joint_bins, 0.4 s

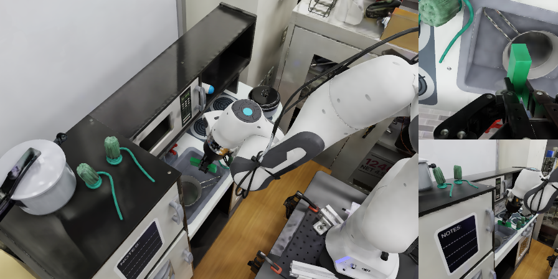R joints -7 -2 14 -151 2 169 -5, 517 54 86, 35 3 -94, -14 99 -3, 15. Camera 215 506 964, 31 -50 -81, -85 -53 0

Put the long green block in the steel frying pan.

166 156 92 142 62 141 206 0
